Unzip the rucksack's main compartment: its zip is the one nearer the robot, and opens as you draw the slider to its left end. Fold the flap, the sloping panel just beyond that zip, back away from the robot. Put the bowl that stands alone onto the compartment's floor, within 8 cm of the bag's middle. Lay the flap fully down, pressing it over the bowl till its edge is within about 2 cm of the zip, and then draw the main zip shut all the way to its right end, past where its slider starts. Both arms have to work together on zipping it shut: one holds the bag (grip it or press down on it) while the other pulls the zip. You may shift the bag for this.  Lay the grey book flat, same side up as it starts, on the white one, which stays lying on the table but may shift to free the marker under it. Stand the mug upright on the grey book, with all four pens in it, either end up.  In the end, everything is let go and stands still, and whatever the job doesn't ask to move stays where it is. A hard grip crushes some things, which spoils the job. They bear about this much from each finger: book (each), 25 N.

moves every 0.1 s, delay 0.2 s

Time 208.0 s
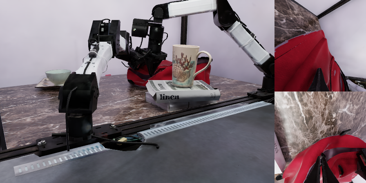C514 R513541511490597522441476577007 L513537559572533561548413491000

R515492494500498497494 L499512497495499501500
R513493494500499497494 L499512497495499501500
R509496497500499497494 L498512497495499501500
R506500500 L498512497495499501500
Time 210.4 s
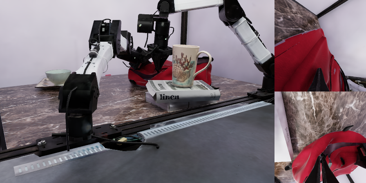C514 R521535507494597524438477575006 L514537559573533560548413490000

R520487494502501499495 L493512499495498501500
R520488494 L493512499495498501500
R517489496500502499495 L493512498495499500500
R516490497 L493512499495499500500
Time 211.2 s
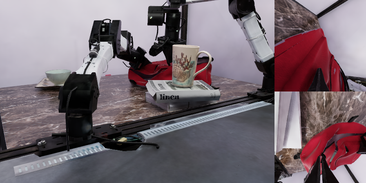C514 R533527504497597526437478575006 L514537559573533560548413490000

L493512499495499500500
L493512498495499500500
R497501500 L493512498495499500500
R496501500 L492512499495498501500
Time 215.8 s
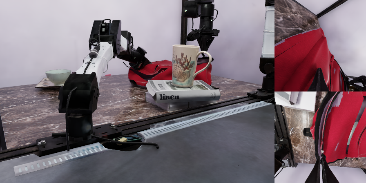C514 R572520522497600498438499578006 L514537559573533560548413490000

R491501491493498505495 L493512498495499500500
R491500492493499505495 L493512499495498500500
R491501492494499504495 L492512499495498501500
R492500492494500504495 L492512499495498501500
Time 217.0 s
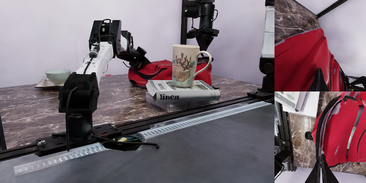C514 R570520520491599491437501578006 L514537559573533560548413490000

L493512499495499500500
L492512499495499500500
L493512499495499500500
L492512499495498501500
L492512499495498501500
L492512499495498501500
L492512499495498501500
R504503504499498500495 L493512498495499500500
R507504507497496501495 L493512498495499500500
R512506512495495501495 L493512498495499500500
R516507516495496501495 L492512499495498501500
R520510522496497500495 L492512499495498501500
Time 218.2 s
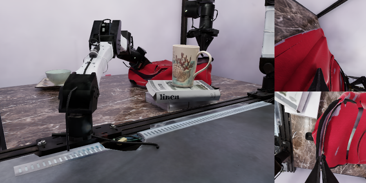C514 R570520520489598486435503576006 L514537559573533560548413490000

R522511525497497500495 L492512499495498501500
R521513528498497500495 L492512499495498500500
R520514529498497501495 L492512499495498500500
R518514529499497502495 L493512498495499500500
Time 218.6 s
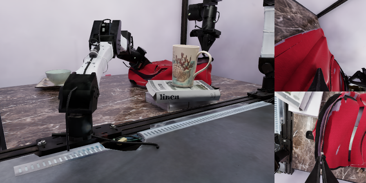C514 R575521525485597478434507575006 L514537559573533560548413490000

R516515529499497503495 L492512499495499500500
R513515529500497505495 L492512499495498501500
R512515528500497506495 L492512499495498501500
R509515528500497508495 L492512499495498501500
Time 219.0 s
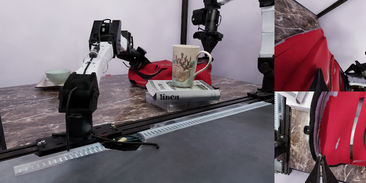C514 R579525533483595474435508576006 L514537559573533560548413490000

R507515527500497510495 L493512498495499500500
R506515526500498511495 L493512498495499500500
R505514522500499511495 L493512499495498501500
R504510516500500509495 L492512499495498501500
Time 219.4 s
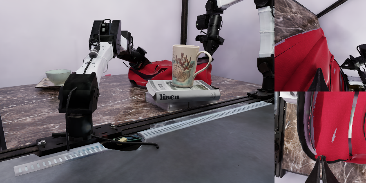C514 R582530542476593473435505576006 L514537559573533560548413490000

R504509514500501507495 L492512499495498501500
R505511517501502504495 L492512499495498500500
R506513519502502503495 L493512498495499500500
R506514519503502501495 L493512498495499500500
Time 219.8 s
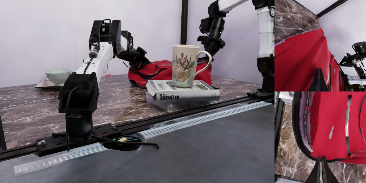C514 R583531543468589469435503576006 L514537559573533560548413490000

R507515521505501500495 L492512499495498500500
R508517523506501499495 L492512499495498501500
R508518525506501499495 L492512499495498501500
R508520527507501498495 L492512499495498501500
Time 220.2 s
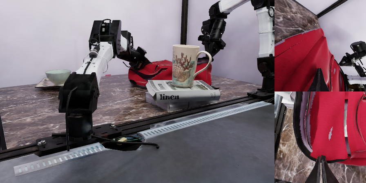C514 R583531543463587466436503577006 L514537559573533560548413490000

R509520527508501497495 L492512498495499500500
R509519527510500496495 L492512498495499500500
R509519526511499495495 L492512499495498500500
R509519526511499495495 L492512499495498501500
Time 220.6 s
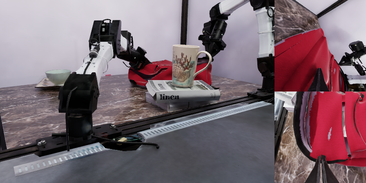C514 R583531543460584463438504578006 L515537559573533560548413490000

R509519526512499495495 L492512499495498501500
R509519526512499494495 L492512499495498501500
R509519526512499494495 L492512499495498500500
R509519526512499494495 L492512498495499500500
R509519526512499494495 L492512498495499500500
R509519526512499494495 L492512499495498501500
R509519526512499494495 L492512499495498501500
R509519526512499494495 L492512499495498501500
R509519526512499494495 L492512499495498500500
R500500500500500500495 L492512499495499500500
L493512498495499500500
L493512499495498501500
L492512499495498501500
R503501503502499499495 L492512499495498501500
R506500504503498499495 L492512499495498500500
R506500504503498499495 L492512499495498500500
R508501506504498499495 L493512498495499500500
R510501508505497498495 L493512498495499500500
R510501508505497498495 L492512499495498500500
R512502509506498497495 L492512499495498501500
R514504511507498497495 L492512499495498501500
R514504511507498497495 L492512499495498501500
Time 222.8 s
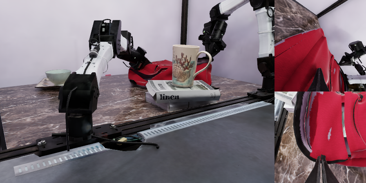C514 R583531544459584463438504578006 L515537559573533560548413490000

R514504511507498496495 L492512499495498500500
R514504511507498496495 L492512499495498500500
R514504510507498496495 L492512499495498500500
R514504510507498496495 L492512499495499500500
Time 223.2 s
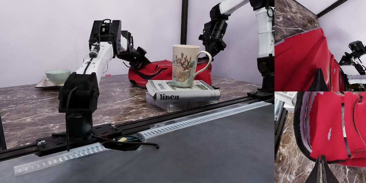C514 R583531544459583463438504578006 L515537559573533560548413490000

R514504510506498496495 L492512499495498500500
R513504510506498496495 L492512499495498500500
R512503509506498496495 L491512499495498501500
R511503507506499495495 L491512499495498501500
R509503506505499496495 L490512499495498501500
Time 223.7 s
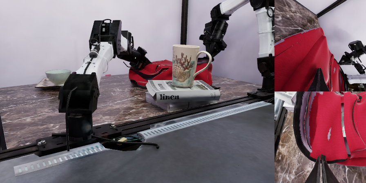C514 R584531545458583464437502578006 L515537558573533560548413490000

R508503506505499496495 L490512499495498501500
R508503506505499496495 L490512499495498501500
R508503506505499496495 L490512499495498501500
R508503505505499496495 L489512499495498501500
R508503505505499496495 L489512499495498501500
R508503505505499496495 L489512499495498500500
R507503505504499496495 L489512499495498500500
R507503505504498496495 L489512500495498501500
R507503505504499496495 L489512500495498501500
R507503505504498496495 L489512500495498501500
R507503505504498496495 L489512500495498501500
R507503505504498496495 L489512500495498501500
R507503505504498496495 L489512500495498501500
R507503505504499495495 L489512500495498501500
R507503504504498495495 L489512500495498501500
R507503504504498495495 L489512500495498501500
R507503504504498496495 L489512500495498501500
R506500502503498494495 L491512500495498501500
R506498500503497493495 L493513500496498501500
R506497500502497493495 L495512500496498500500
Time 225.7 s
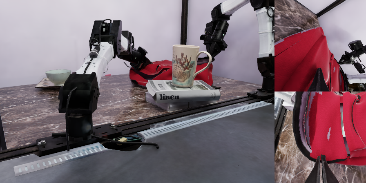C514 R584531545458584465438502578006 L516537558573533559548413490000

R506495498502496490495 L494512500496498500500
R507493496502496488495 L494512500496498500500
R507492495502497485494 L493512500496498501500
R506492491501498483494 L492512501497498501500
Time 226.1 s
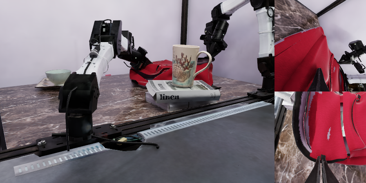C514 R585531546460585467437501578006 L516537558573533559547412491000

R505492488499498486495 L492512501497498501500
R505492486497499489495 L492512501497498501500
R505492485495499491495 L491512501497498501500
R504492484495499492495 L491512501497498501500
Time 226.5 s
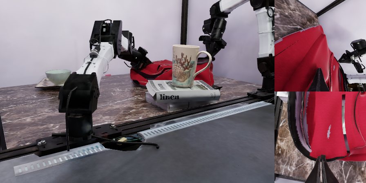C514 R586531548467590471436502577006 L516537558573533559547412491000

R504492484495499492495 L491512501497498501500
R504492484495499492495 L492512501497498501500
R504493486495500493495 L492512501497498501500
R504493485494500495495 L491512501497498501500
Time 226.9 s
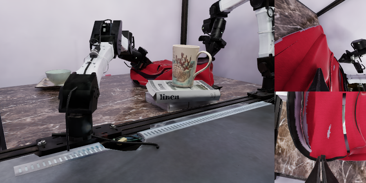C514 R586531548469591472436502577006 L516537558574533559547412491000

R504494484493501497495 L491512501497498501500
R504495484492500498495 L491512501497498501500
R504496485492500498495 L491512501497497501500
R504496485493500499495 L491512501497497501500
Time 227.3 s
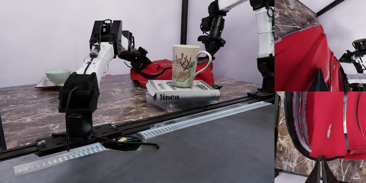C514 R586530549472592473436503577006 L516537558574533559547412491000

R504497486493500499495 L491513502497497501500
R503498487493501499495 L490513502496497501500
R502499490495500500495 L490513502496497501500
R501499493496500500495 L492512501497497501500
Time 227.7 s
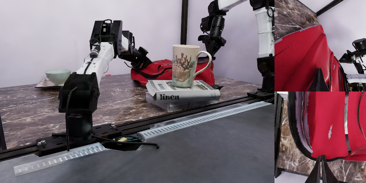C514 R586529547474592470436507577006 L517537558574533558547412490000

R501500496 L491512501497497501500
R501500496 L491512501497497501500
R501500497 L491511502497497501500
R501501497 L491512502496497502500
